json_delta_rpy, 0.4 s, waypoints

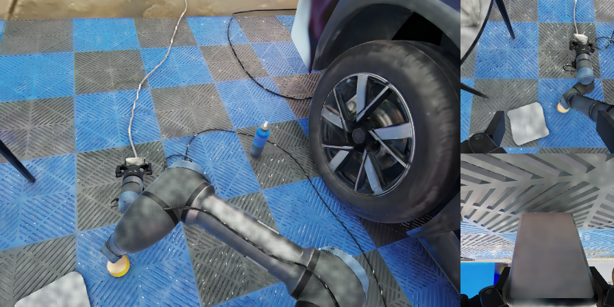R 816 25 85, 89 -12 -43, 13 99 0, 73. L 374 288 753, 45 -2 -89, 0 -100 3, 88. Camera 68 -6 1110, 54 -30 -78, -31 -94 15

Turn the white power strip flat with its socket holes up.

{"right": {"position": {"x": -20.1, "y": 3.1, "z": -17.6}, "rotation": {"roll": 0.6, "pitch": 3.9, "yaw": 0.1}, "grip": 0.37}}
